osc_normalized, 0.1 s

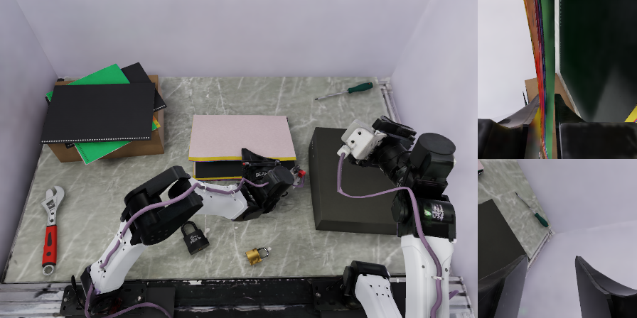R 274 -310 341, 93 27 -25, 35 -42 84, 51. L 370 -50 93, 95 -1 -30, -30 1 -95, 11. Camera -186 5 971, 52 -3 -85, -2 -100 2

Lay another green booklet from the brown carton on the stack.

[0.000, 0.000, 0.000, 0.000, 0.000, 0.000, -0.20, -0.002, -0.004, -0.011, 0.001, 0.032, -0.003, -0.02]
